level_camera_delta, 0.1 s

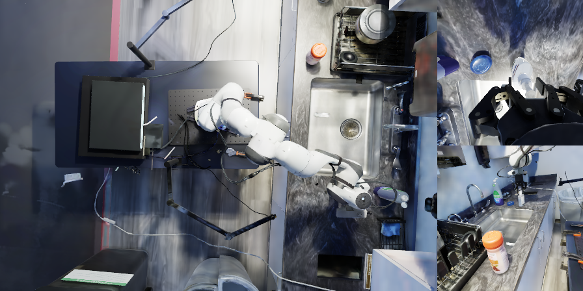R 530 1887 -213, 0 100 0, -100 0 1, 56. Camera 2157, -4 100 1, 100 4 0

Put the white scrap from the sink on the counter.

R500497499500500500499
